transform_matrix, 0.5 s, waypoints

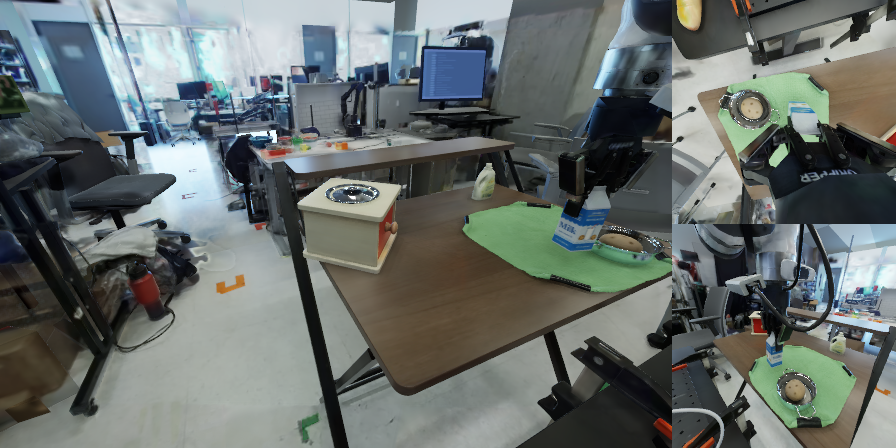R 499 -55 101, -1 2 -100, 17 99 1, 38. Camera 260 448 288, 84 -29 -46, -34 -94 -3
matrix: -0.985 0.171 -0.007 0.499 0.171 0.985 0.015 -0.055 0.009 0.014 -1.000 0.101; gripper: 0.038

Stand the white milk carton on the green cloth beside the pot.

matrix: -0.994 0.105 -0.004 0.489 0.105 0.994 0.001 -0.062 0.004 0.000 -1.000 0.083; gripper: 0.000
